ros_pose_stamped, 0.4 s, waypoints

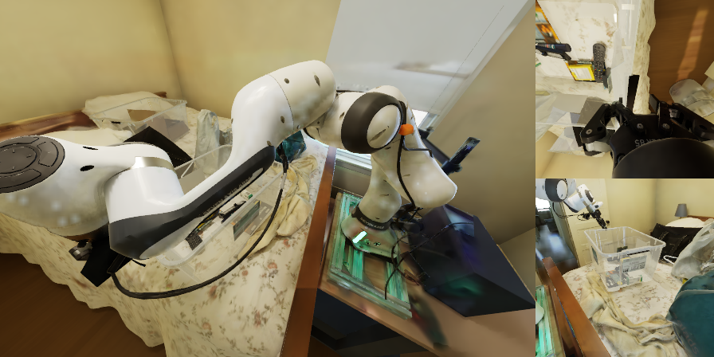R 638 504 264, 40 -12 -91, 11 99 -8, 62. Camera 223 556 679, 31 -72 -63, -89 -44 7
pose: {position: {x: 0.6384, y: 0.5042, z: 0.2639}, orientation: {x: 0.047, y: 0.976, z: -0.050, w: 0.207}}
gripper: {position: 0.0623}

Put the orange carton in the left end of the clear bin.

pose: {position: {x: 0.6362, y: 0.4998, z: 0.2649}, orientation: {x: 0.044, y: 0.977, z: -0.056, w: 0.201}}
gripper: {position: 0.0612}
